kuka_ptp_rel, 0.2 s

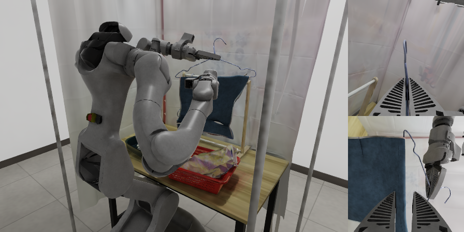R joints -125 -31 44 -162 -33 9 24, 419 -170 503, 88 46 -8, 5 8 100, 42. L joints 26 33 21 -119 -100 57 9, 507 -149 589, 31 -94 -13, -86 -34 37, 5. Camera -587 -772 734, 72 60 -34, 64 -77 0

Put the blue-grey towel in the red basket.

R: PTP_REL {A1 0.12, A2 0.07, A3 -0.26, A4 -0.18, A5 -0.30, A6 0.02, A7 -0.04}
L: PTP_REL {A1 0.04, A2 0.03, A3 0.11, A4 -0.06, A5 0.10, A6 -0.04, A7 -0.17}
L: GRIP(0.0)
